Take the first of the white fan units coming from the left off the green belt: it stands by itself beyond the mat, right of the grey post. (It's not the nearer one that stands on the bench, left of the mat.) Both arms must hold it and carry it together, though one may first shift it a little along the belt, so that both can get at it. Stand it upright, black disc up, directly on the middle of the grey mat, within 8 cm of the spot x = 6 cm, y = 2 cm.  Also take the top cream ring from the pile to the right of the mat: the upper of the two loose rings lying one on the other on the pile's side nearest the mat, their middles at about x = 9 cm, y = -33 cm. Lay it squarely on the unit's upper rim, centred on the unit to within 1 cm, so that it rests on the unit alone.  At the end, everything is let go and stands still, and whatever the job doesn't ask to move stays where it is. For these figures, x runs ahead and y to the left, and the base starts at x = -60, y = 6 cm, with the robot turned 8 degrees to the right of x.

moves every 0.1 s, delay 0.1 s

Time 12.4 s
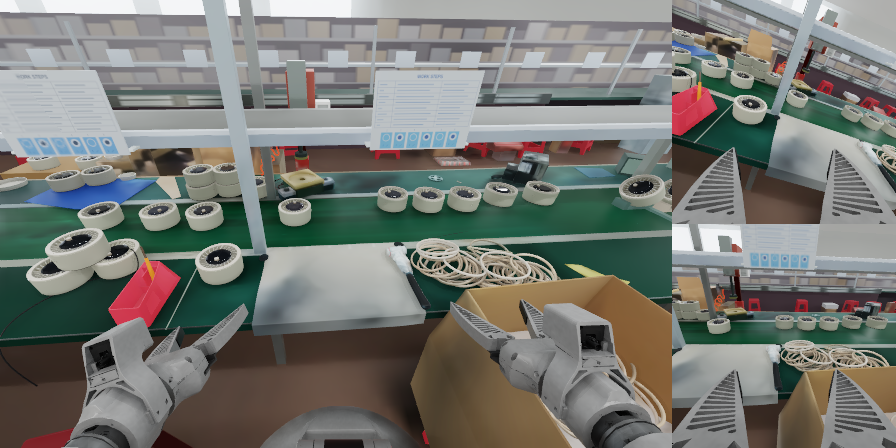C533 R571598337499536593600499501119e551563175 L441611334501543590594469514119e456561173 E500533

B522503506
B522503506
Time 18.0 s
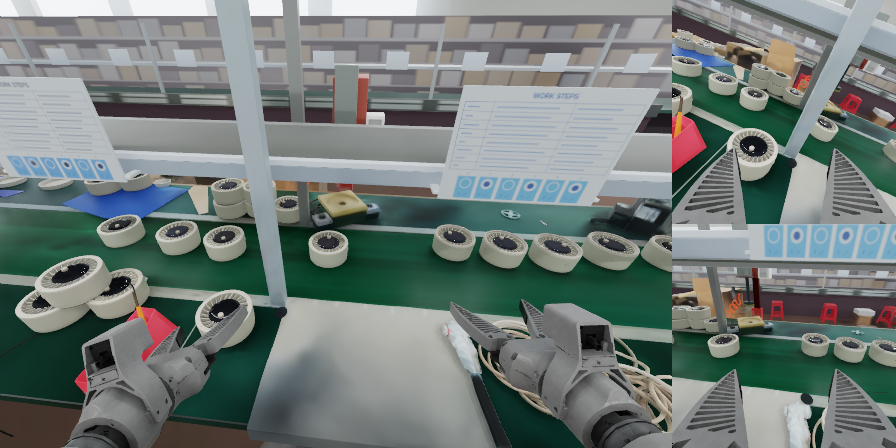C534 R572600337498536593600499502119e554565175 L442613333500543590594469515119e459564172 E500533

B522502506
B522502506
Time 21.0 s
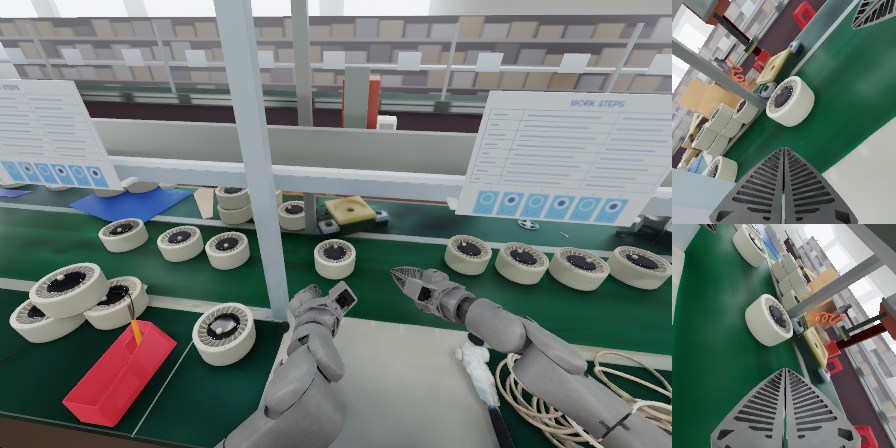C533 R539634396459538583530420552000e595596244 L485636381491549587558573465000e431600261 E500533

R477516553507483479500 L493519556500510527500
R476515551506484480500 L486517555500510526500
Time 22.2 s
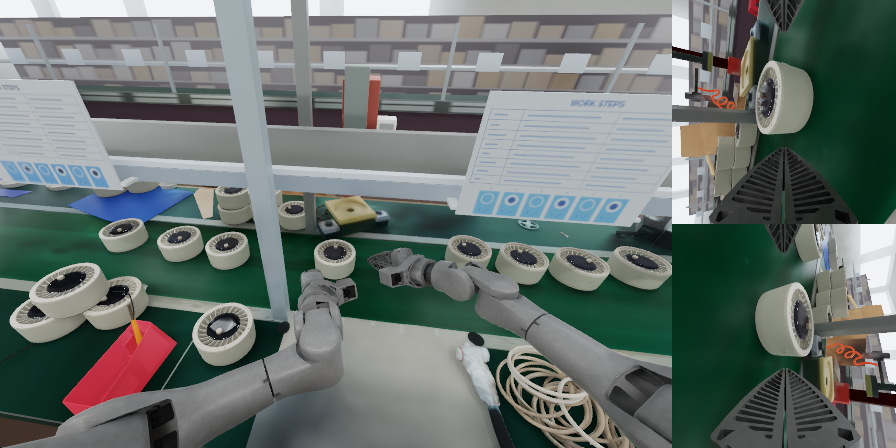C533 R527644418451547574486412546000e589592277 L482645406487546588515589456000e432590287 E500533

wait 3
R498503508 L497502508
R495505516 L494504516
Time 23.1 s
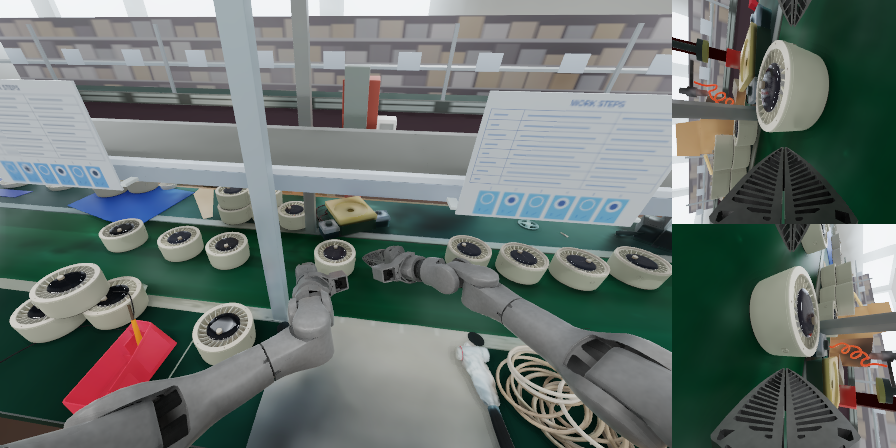C533 R524649429452548573486413547000e579589288 L476648417486545588516589457000e434588289 E500533

R484499521 L503504523
R487497512 L506499515
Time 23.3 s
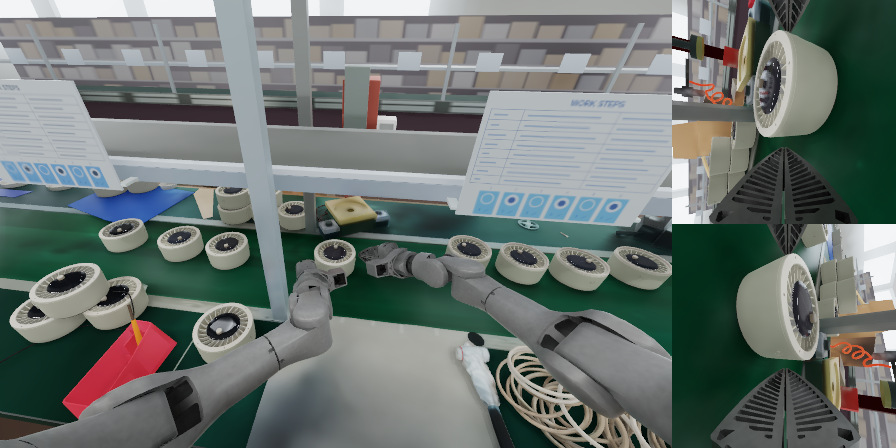C533 R520650434452548574486413547000e574586294 L476651423486545588515589457000e436588291 E500533

R487498502 L511499509
R486499497 L514498507
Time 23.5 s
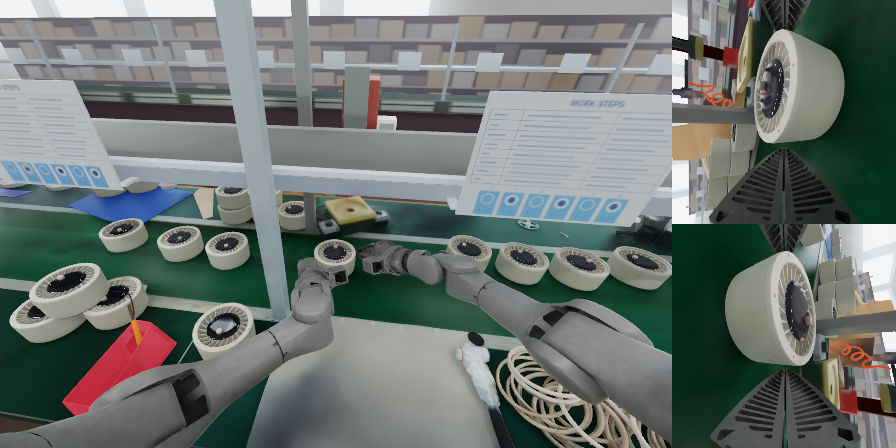C533 R518650436452547574486413547000e571585296 L477651425486545588515589457000e438587293 E500533

R489501496 L514498506
R489502495 L514498505
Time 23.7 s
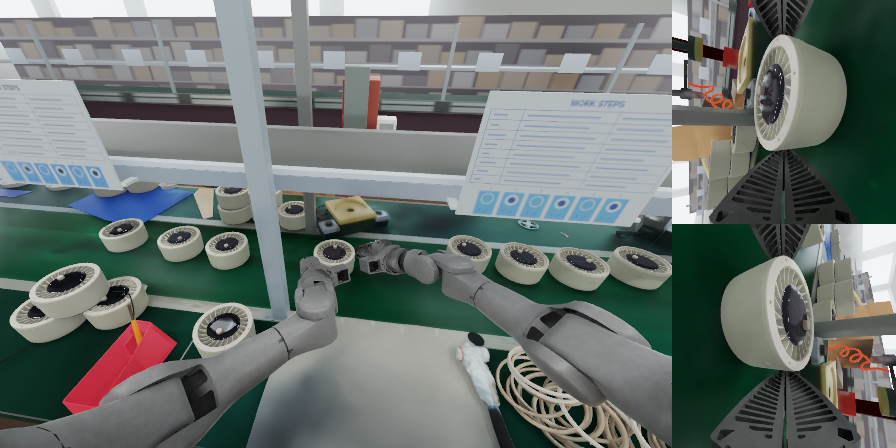C533 R516649436453547574486413546000e570585296 L478651426485545588515589457000e440586294 E500533

R489501494 L513497502
R489499494 L513496501
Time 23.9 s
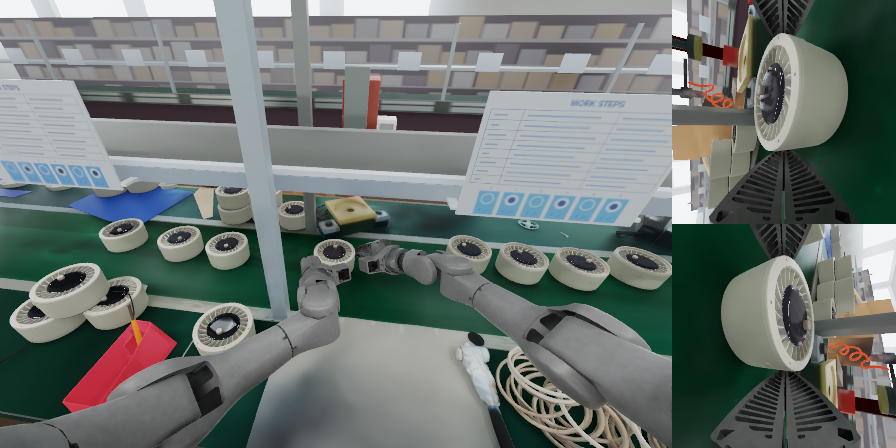C533 R516649436454547575486413547000e570586295 L478651427484545588515589457000e442586295 E500533

R490496494 L514493500
R490493494 L514490500
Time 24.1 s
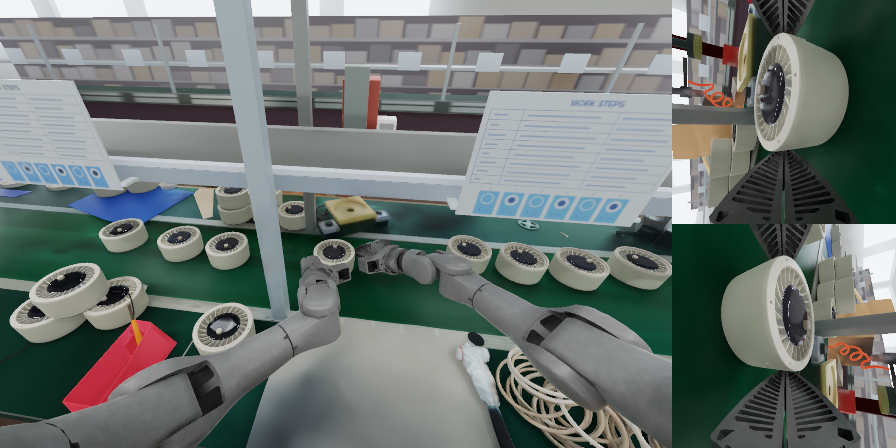C533 R516649436454547575486413547000e570586295 L478651427483545588515589457000e442586295 E500533

R491489493 L514485500
R491487492 L514481500501503499500
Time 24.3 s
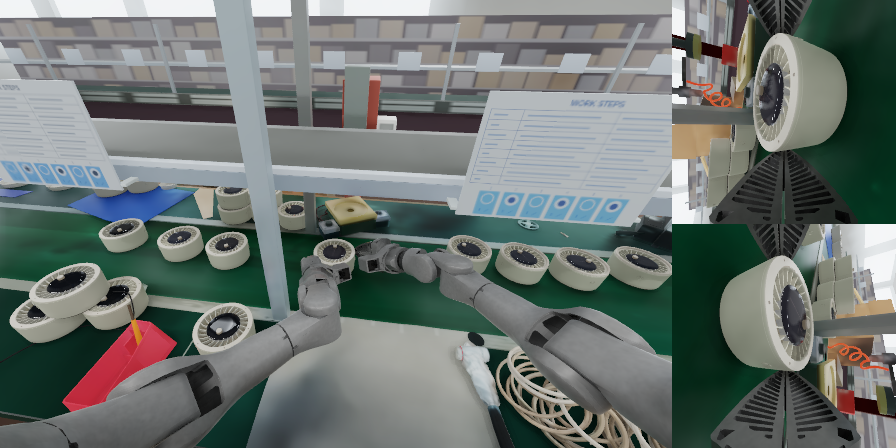C533 R516648436454548575486413547000e572586294 L478650426484546587516588456000e441586295 E500533

R492487489 L515480497501503499500
R492487486 L515480495
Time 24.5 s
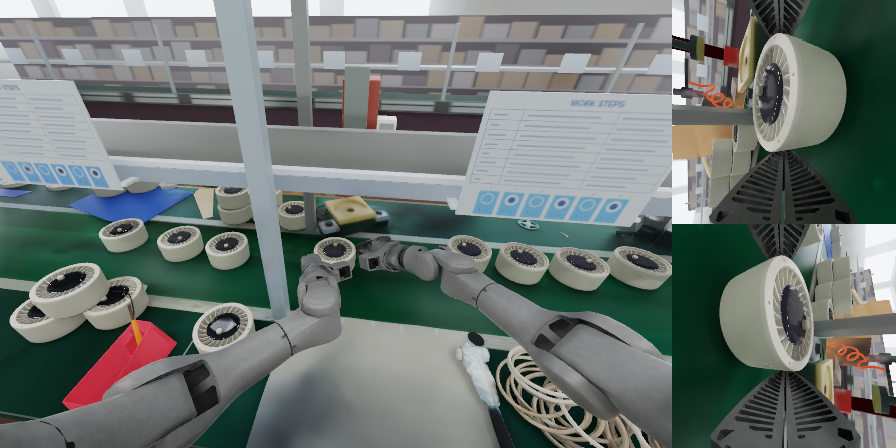C533 R517646435454548575485413547000e573587293 L479648426484547587516588456000e440586295 E500533

R492493488 L514485497
R490498492 L513490500e503502498
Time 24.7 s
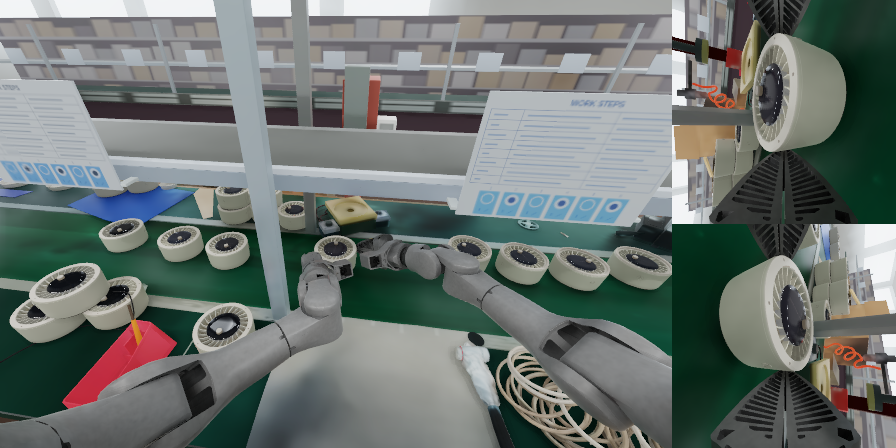C533 R517643434454548575485413546000e576588291 L479645424484547587516588456000e439585295 E500533

R489500494 L513493502e504502498
R489500494 L514496501
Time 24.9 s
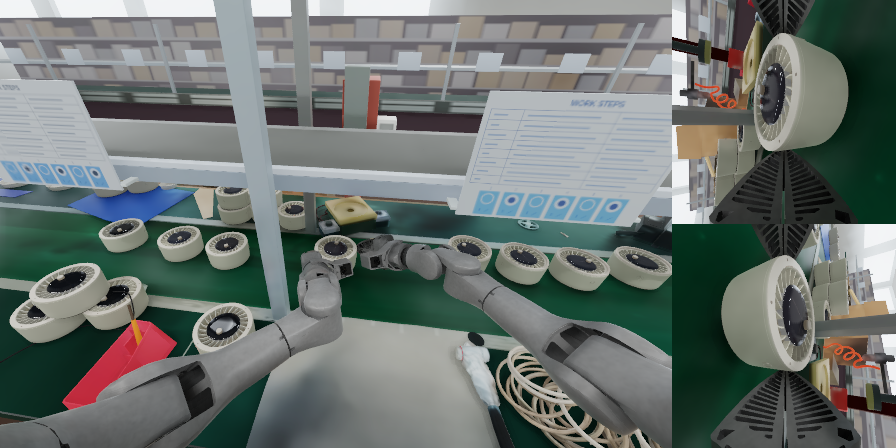C533 R518643433454548575486413547000e576588290 L479644424484546587516589456000e439586295 E500533

R489499495 L513497501
R489499495 L513496501
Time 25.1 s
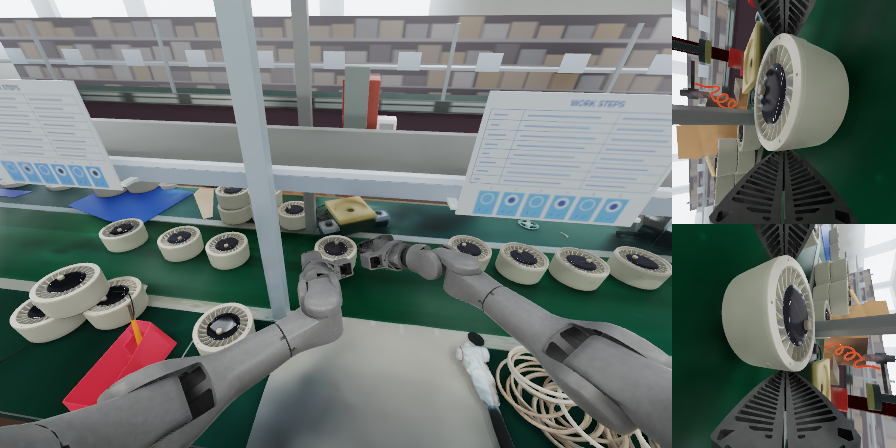C533 R518643433454548575485413547000e576588290 L479644424484546587516589456000e439586294 E500533

R489499495 L513496501
R489499495 L513496501
R492498488 L517495495
R494497481 L521494488
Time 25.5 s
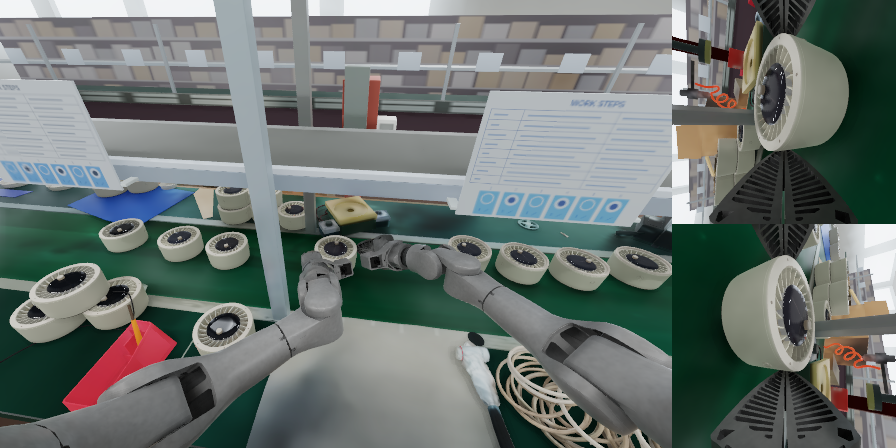C533 R518643433454548575485413547000e577589290 L479644424484546587516589456000e439586294 E500533

R501496463500500502500 L527492472501504499500
R506495448500501502500 L531491460501506499500
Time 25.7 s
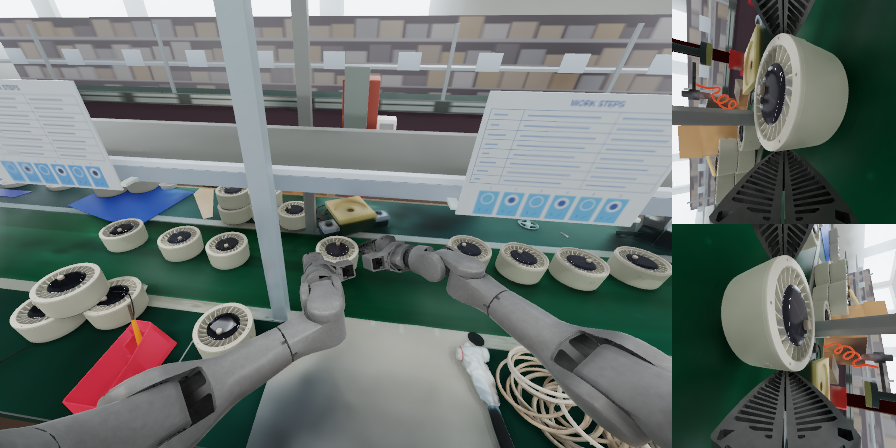C533 R519641430455547576486412546000e580590286 L481643420484546588515589456000e439587293 E500533

R508500435498504502500 L531493453500509498500e485516472
R508502430498507502500 L529494452500512498500e477516467
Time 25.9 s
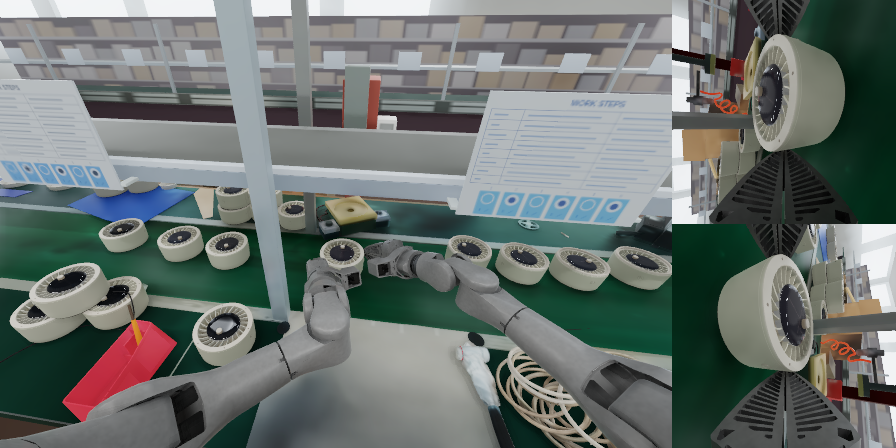C533 R523639421457546578488412546000e585594275 L485642412487545588514589456000e437589289 E500533

R506505426498509501500 L528498450500514499500
R506506425498509501500 L528499448500514499500
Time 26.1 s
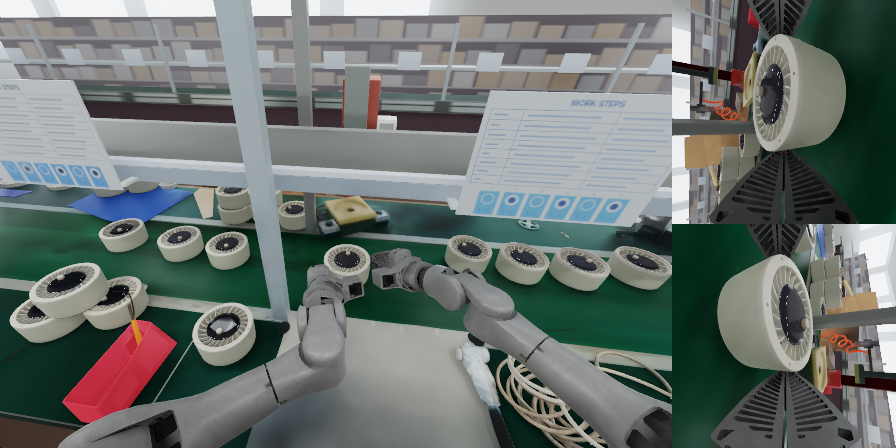C533 R527638410463546581491412546000e590596262 L488640403493545589511589456000e432592283 E500533

R504506426498508502500 L527498448500514499500
R502506426498508502500 L526499448500515499500
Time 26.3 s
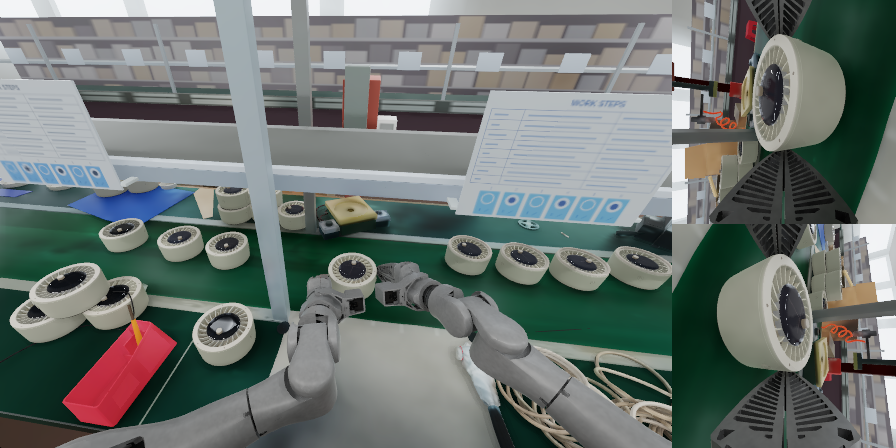C533 R530638400468546583494412546000e592598252 L491640396498545589509589455000e428593279 E500533

R501506427498509502500 L525499448500515499500e474503462
R499506427498509502500 L524499447500514499500e475502461
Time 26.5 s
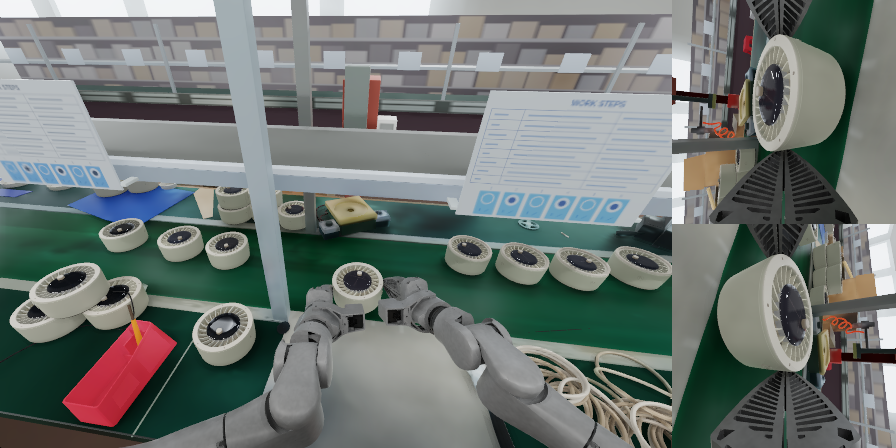C533 R534638385476546586498411546000e593597236 L494640385507545589504589455000e420593272 E500533

R498508426497509502500 L525503443499514499500
R498508427497509503500 L524503444499515499500
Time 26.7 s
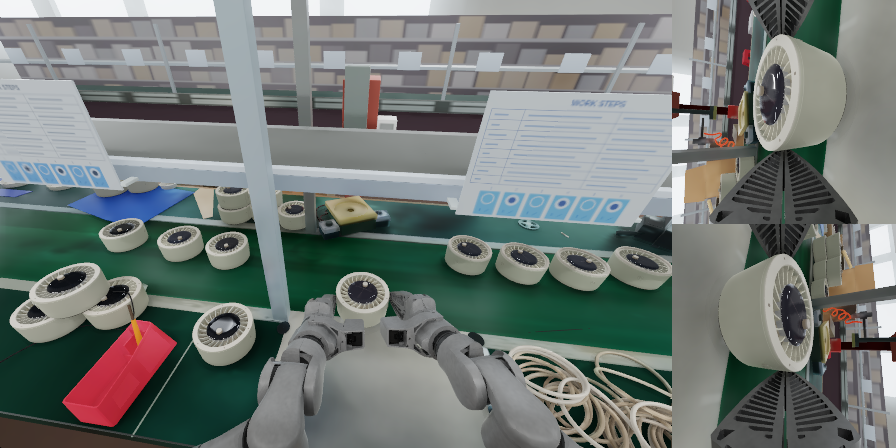C533 R536638372484546587501411546000e592595224 L497640376514545588501589455000e415593264 E500533

R497507428498509503500 L524502445500515499500
R497509428498509503500 L525504443499514499500
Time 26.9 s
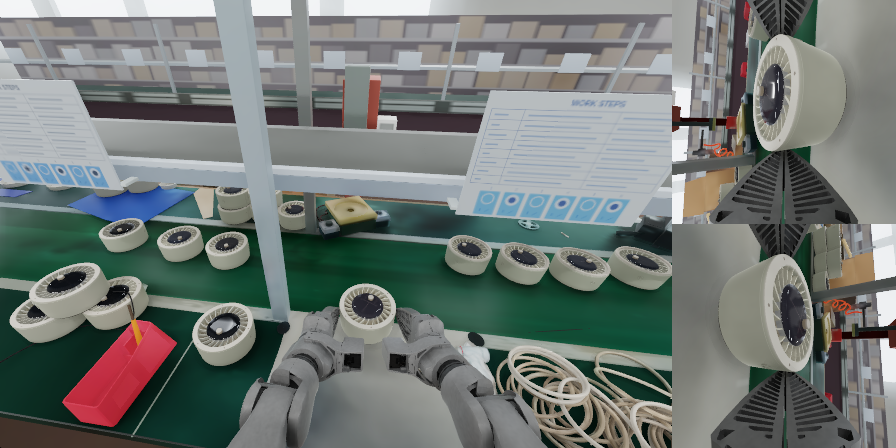C533 R538638360490545589505411546000e590592212 L499640366521545587496589455000e410591260 E500533

R497511433497508503500 L524506446498514499500
R497511439498508503500 L524506450499513499500
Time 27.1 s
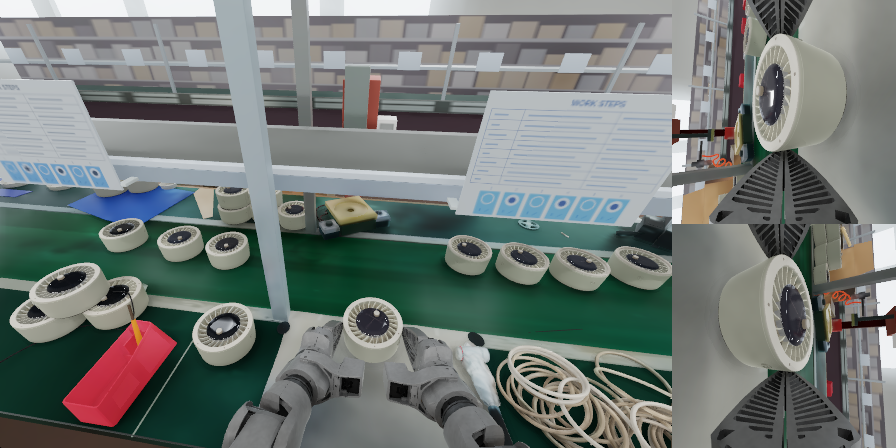C533 R540639347497545589509411545000e587587202 L502642357527545585493589455000e405589256 E500533

R494518457498505502500 L521513463499510498500e491495482
R493526473498502502500 L519521474499507498500e498500485
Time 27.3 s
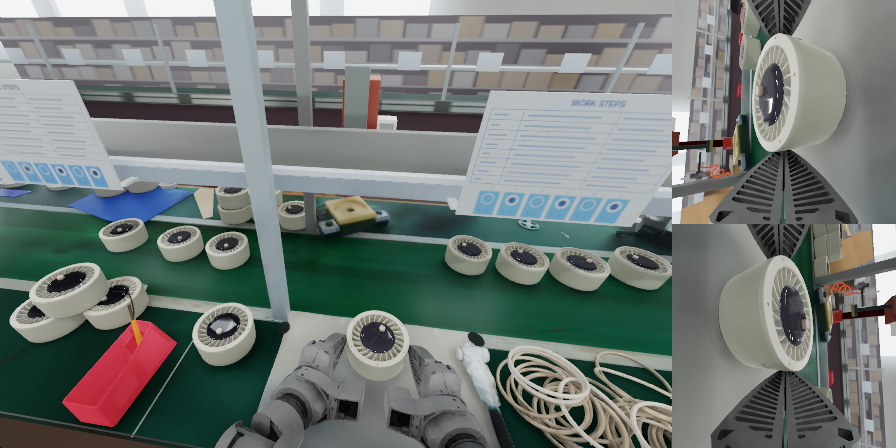C533 R541641338502545589513412545000e584583194 L504643350532545583489589456000e402587253 E500533

R491523486 L516518483499505498500
R489517492498498502500 L514513488499503498500
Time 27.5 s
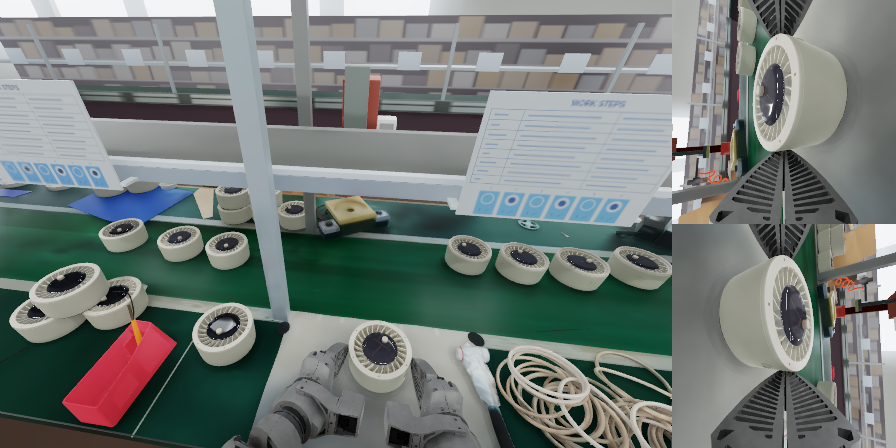C533 R542644335504546589514412545000e582582192 L504646348534545583488589456000e402587250 E500533

R488508497499497502500 L513505492499503498500
R489504498499498502500 L513502492498503498500
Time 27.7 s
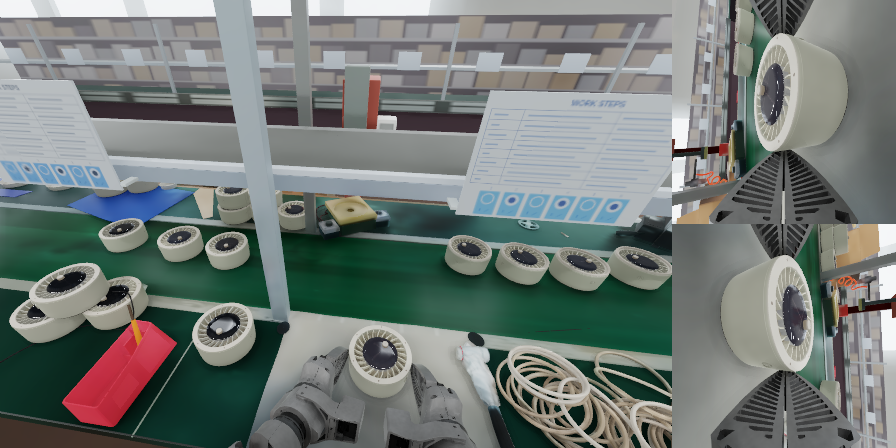C533 R542647333504546589514412545000e582581191 L505649347535545583488589457000e402587250 E500533

R489504497499498502500 L513502491498503498500
R489504497499498502500 L513502491498503498500
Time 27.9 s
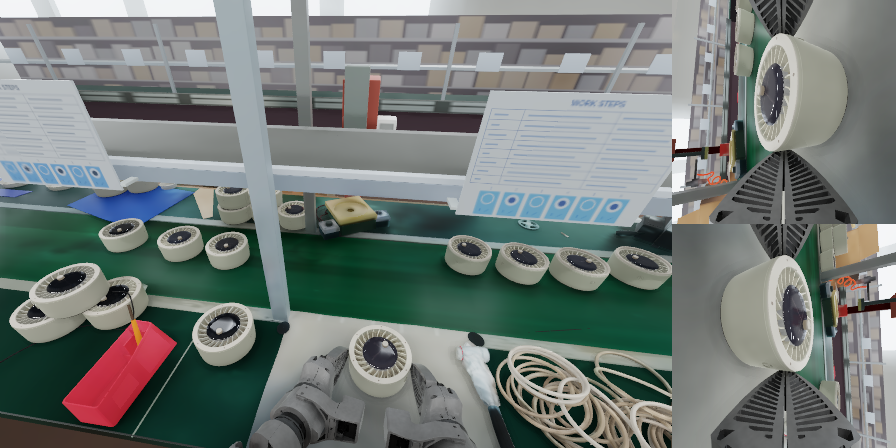C533 R542648333504546589514412545000e582581191 L505649347535544583488589457000e402587250 E500533

R489504497498498502500 L513502491498503498500
R489504497498498502500 L513502491498503498500
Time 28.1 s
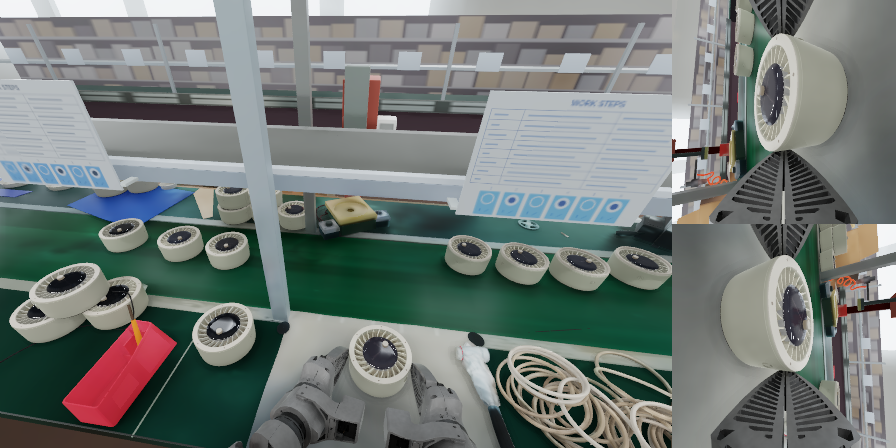C533 R542648333505546589514412545000e581581191 L505649347535544583488589457000e402587250 E500533

R489504497498497502500 L513502491498503498500
R489504497499497502500 L513502491498502498500
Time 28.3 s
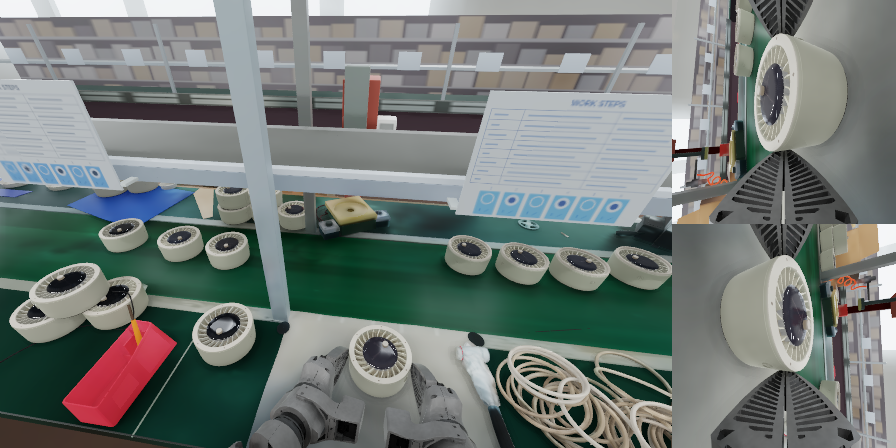C533 R542648333505546589514412545000e581581191 L505649347535544583488589457000e402587250 E500533

R488504497499498502500 L513502491498502498500
R488504497499498502500 L513502491498503498500
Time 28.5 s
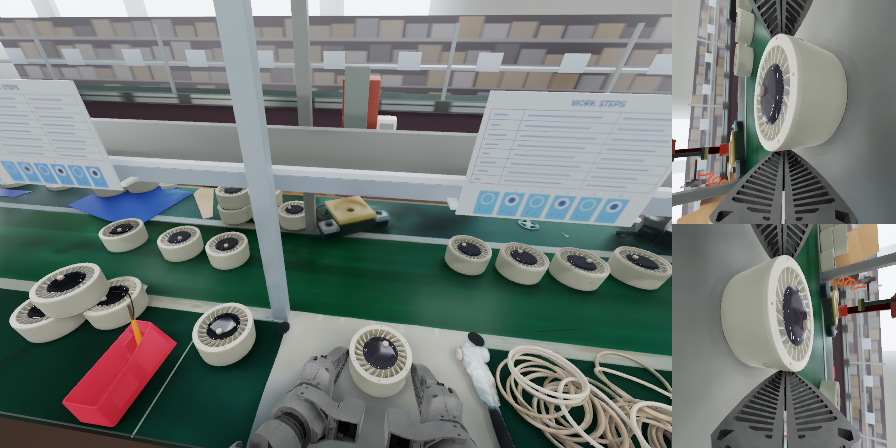C533 R542648333504546589514412545000e582581192 L505649347535544583488589457000e402587250 E500533

R488504497498498502500 L512502491498503498500
R488504496498497502500 L512502491498503498500
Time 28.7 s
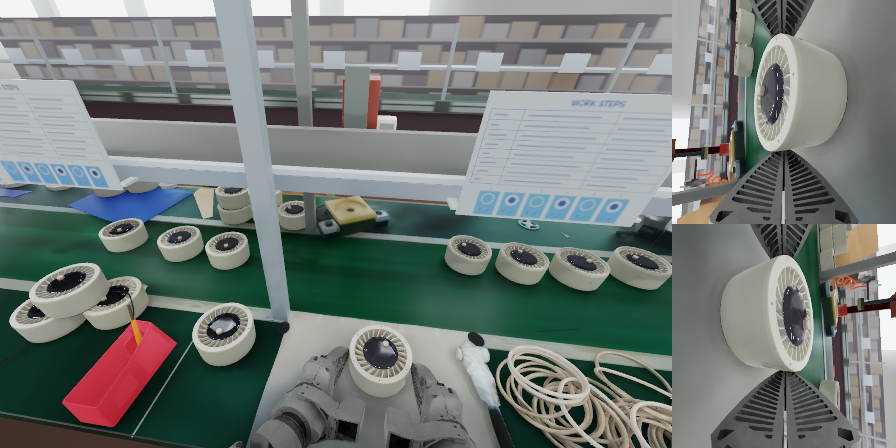C533 R542648333505546589514412545000e581581191 L505649347535544583488589457000e402587250 E500533

R488504496498497502500 L512502491498502498500
R488504496499498502500 L513502491498502498500
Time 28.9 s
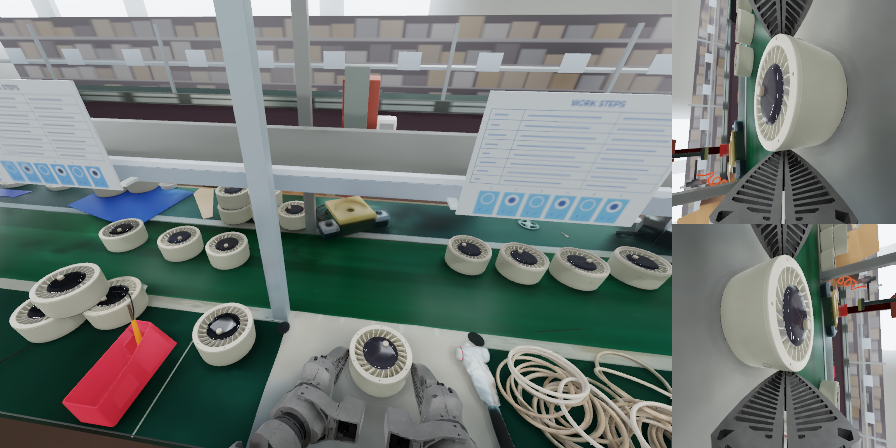C533 R542648333504546589514412545000e582581192 L505649347535544583488589457000e402587250 E500533

R488504497499498502500 L512502491498502498500
R488504497498498502500 L512502491498503498500
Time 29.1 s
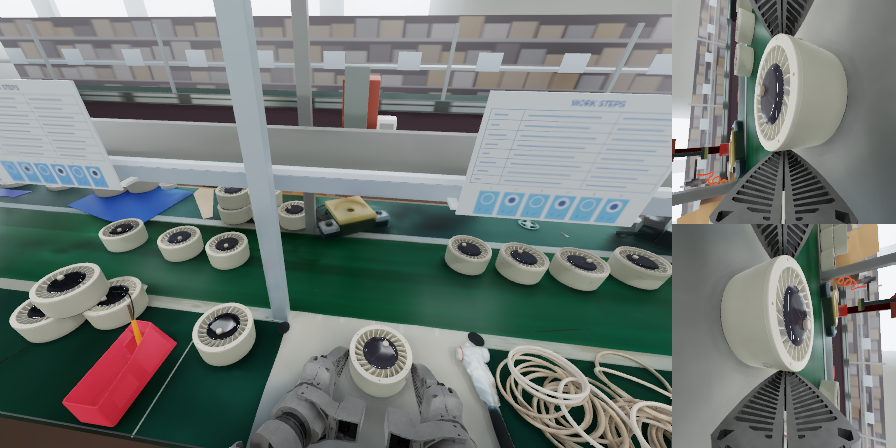C533 R542648334505546589514412545000e582581192 L505649347535544583488589457000e402587250 E500533

R487504496498498502500 L512502491498503498500
R487504496498498502500 L512502491498503498500
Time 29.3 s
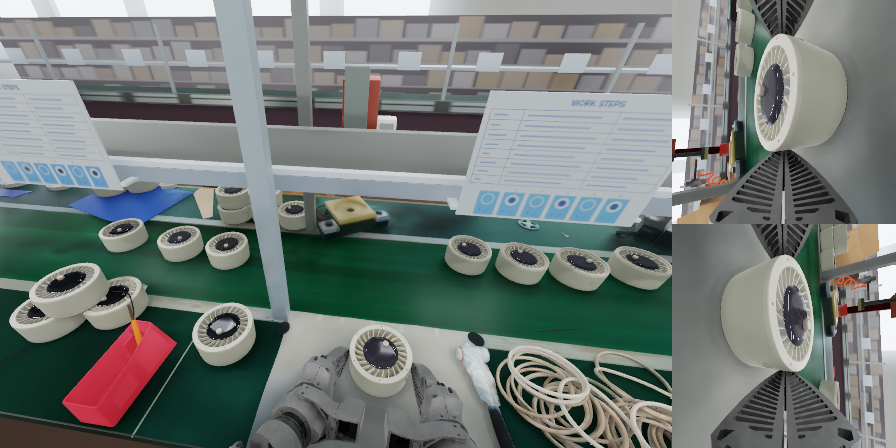C533 R542648334505546589513412545000e581582192 L505649347535544583488589457000e402587250 E500533

R488504496499497502500 L512502491498502498500
R488504496499497502500 L512502491498502498500
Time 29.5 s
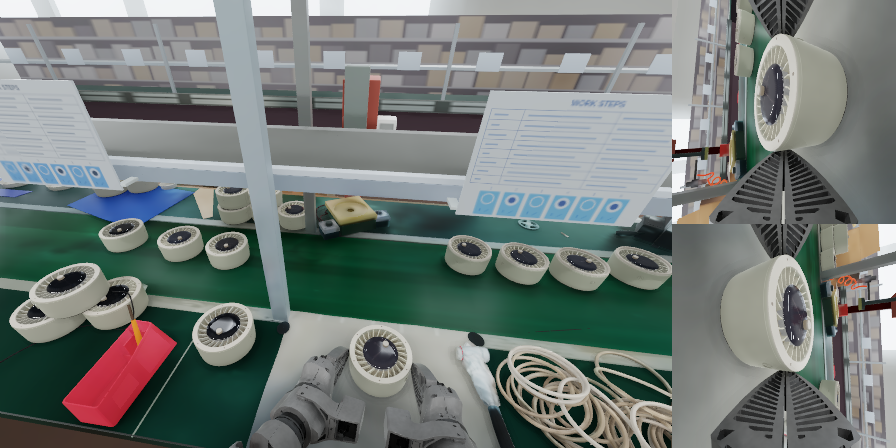C533 R542648333505546589514412545000e581582191 L505649347535544583488590457000e402587250 E500533

R487504497499498502500 L512502491498502498500
R487504497498498502500 L512502491498503498500
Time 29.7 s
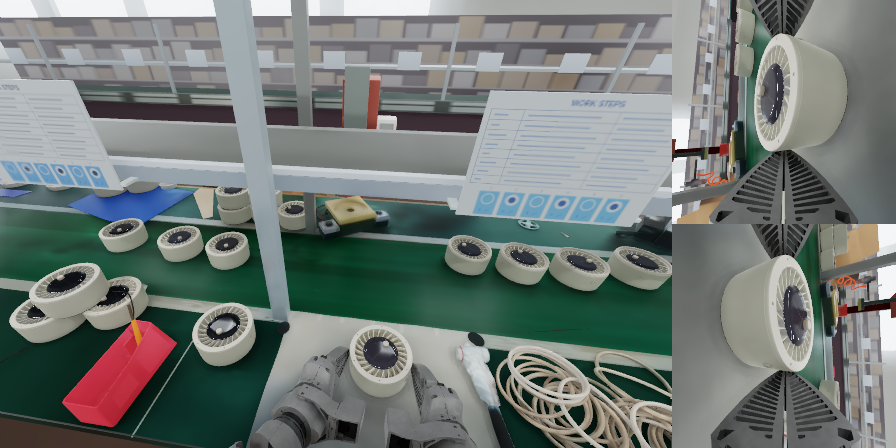C533 R542648333505546589513412545000e581582192 L505649347535544583488589457000e402587250 E500533

R487504497498497502500 L512502491498503498500
R487504496498497502500 L512502491498503498500
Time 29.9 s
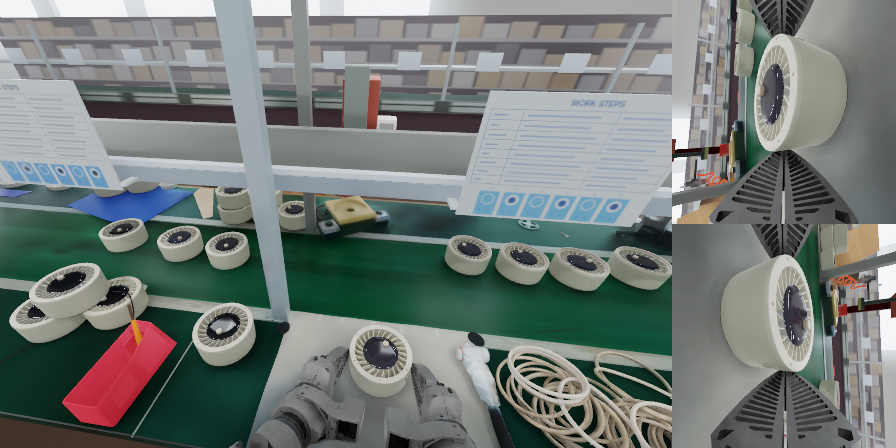C533 R542648334505546589513412545000e581582192 L505649347535544583488590457000e402587250 E500533

R488504496499498503500 L512502491498502498500
R488504496499498503500 L512502491498502498500
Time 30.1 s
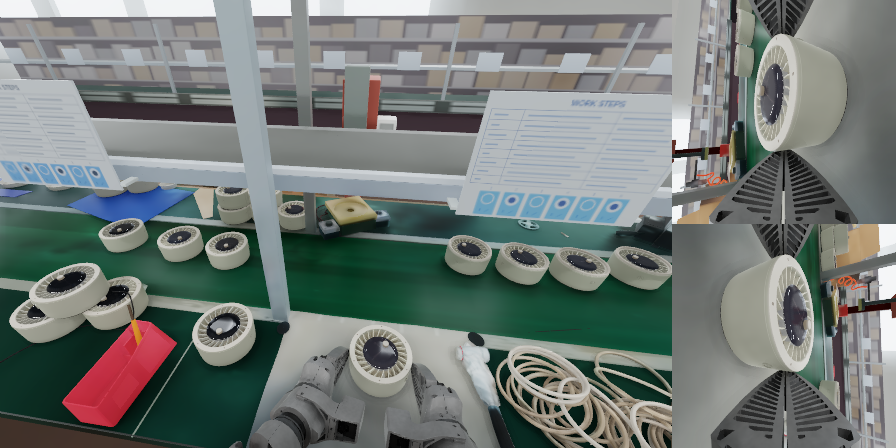C533 R542648333505546589513412545000e581582192 L505649347535544583488590457000e402587250 E500533

R488504497498497502500 L512502491498502498500
R487504497498497502500 L512502491498503498500
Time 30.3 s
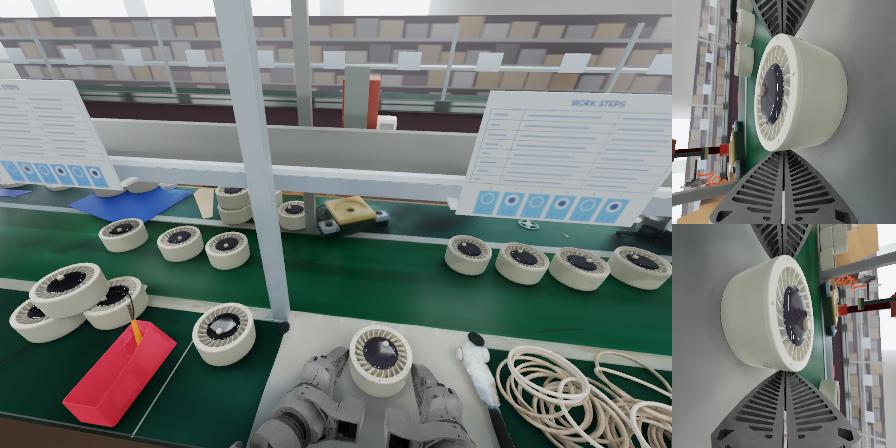C533 R542648333505546589514412545000e581581191 L505649347535544583488590457000e402587250 E500533

R487504497499497502500 L512502491498503498500
R488504497499498502500 L512502491498502498500
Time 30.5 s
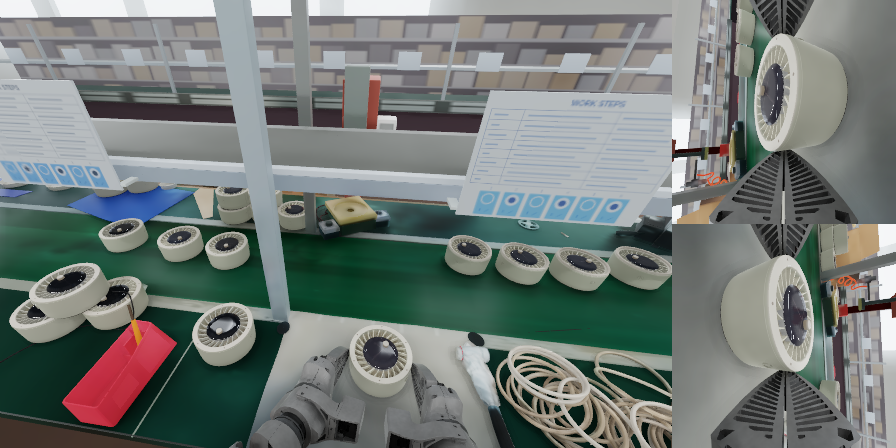C533 R542648333505546589514412545000e582581191 L505649347535544583488590457000e402587250 E500533

R488504497498498502500 L512502491498502498500
R488504497498498502500 L512502491498502498500
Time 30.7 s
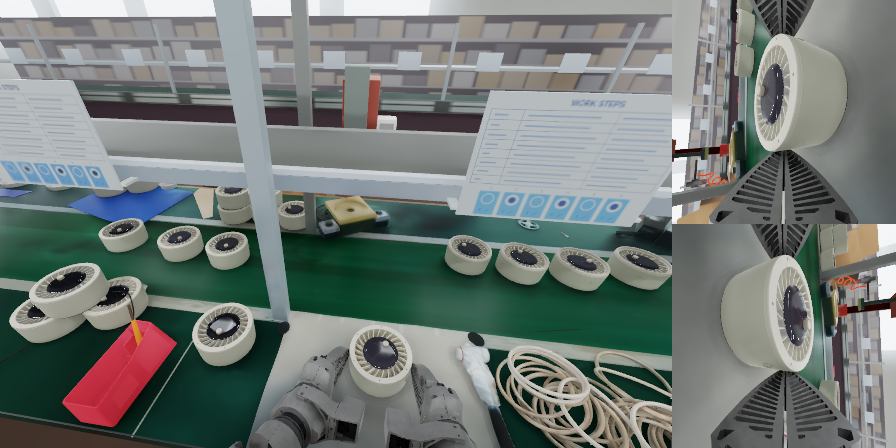C533 R542648333505546589514412545000e581582191 L505649347535544583488590457000e402587250 E500533

R488504497499497502500 L512502491498503498500
R488504497499497502500 L512502491498503498500
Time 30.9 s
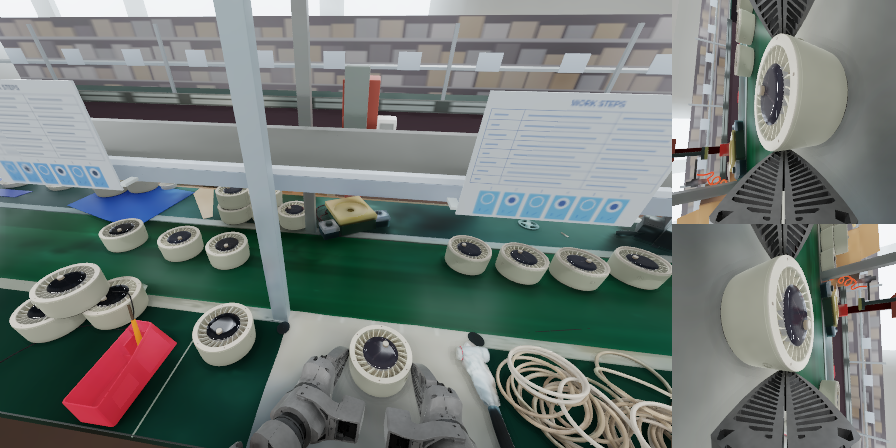C533 R542648333505546589514412545000e581582191 L505649347535544583488590457000e402587250 E500533

R488504497498498502500 L512502491498503498500
R488504497498498502500 L512502491498502498500
